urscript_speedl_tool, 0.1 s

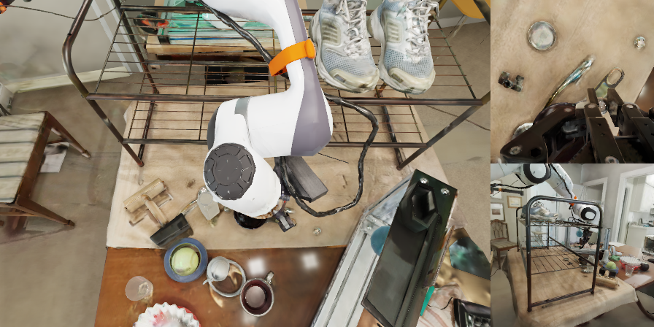R 81 619 197, 29 94 16, 49 0 -87, 17. Camera 739, 0 89 45, 100 0 0

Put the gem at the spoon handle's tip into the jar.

speedl(in_tool([-0.057, -0.044, -0.046, 0.00, 0.00, 0.00]), a=5)
rq_move(254)
